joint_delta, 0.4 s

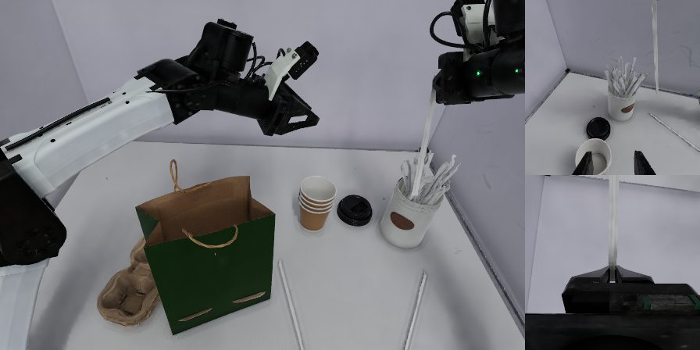R joints 28 84 114 -63 21 10, 357 -274 445, 85 6 -52, -10 99 -6, 4. L joints -44 119 128 -32 28 11, 367 -68 372, 26 -90 -36, -96 -28 0, 31. Camera -149 14 676, 75 -1 -66, 2 -100 3

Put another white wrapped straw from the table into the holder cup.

R469457397703506412499 L500500500500500500501
